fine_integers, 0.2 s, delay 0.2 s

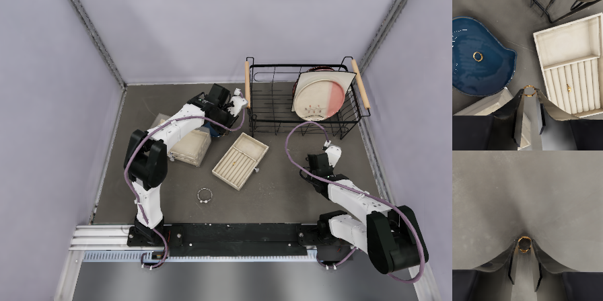R 228 -310 21, 60 -31 -74, -46 -89 0, 20. L 386 45 119, 33 -42 -85, -77 -64 1, 19. Camera -160 18 946, 48 3 -88, 0 -100 -3
22804,-30980,2116,26972,-6551,10529,2002,38551,4550,11882,25389,-11900,7177,1878

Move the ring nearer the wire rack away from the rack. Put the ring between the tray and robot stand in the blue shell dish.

22850,-31041,2158,26917,-6595,10556,1346,43496,7862,11123,27417,-9095,7177,1260
